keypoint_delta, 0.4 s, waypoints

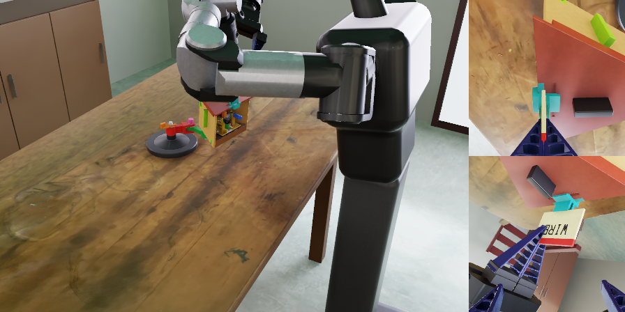R 16 466 1333, -16 68 -72, 88 42 20, 76. L -11 539 1245, 10 97 24, -77 -7 63, 3. Camera 788, 0 51 86, 100 0 0

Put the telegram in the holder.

R500500500504502501496498499 L499512500504500497497499503
